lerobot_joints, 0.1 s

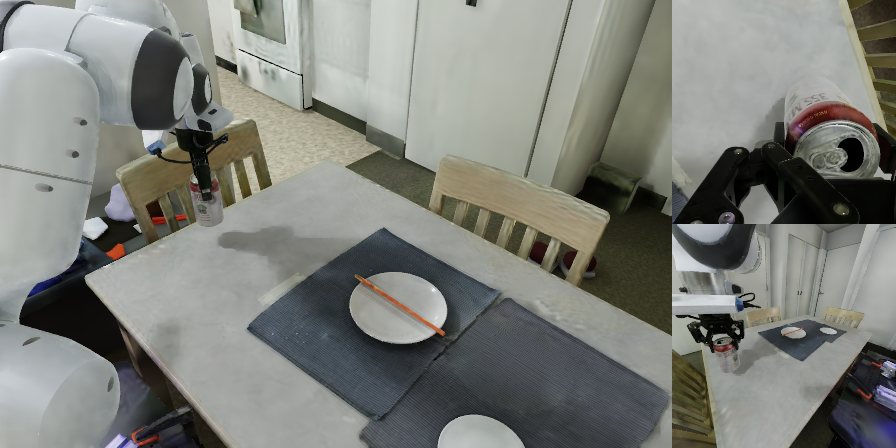R joints 28 40 19 -91 -16 128 77, 500 483 138, -1 -1 -100, 42 91 -1, 64. Camera 28 -430 783, 56 57 -60, 72 -70 0
{"j1.pos": 27.9, "j2.pos": 39.5, "j3.pos": 19.5, "j4.pos": -91.2, "j5.pos": -16.3, "j6.pos": 127.8, "j7.pos": 77.1, "grip.pos": 76}

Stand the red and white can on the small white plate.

{"j1.pos": 27.6, "j2.pos": 38.8, "j3.pos": 19.5, "j4.pos": -92.2, "j5.pos": -16.4, "j6.pos": 128.5, "j7.pos": 77.3, "grip.pos": 76}
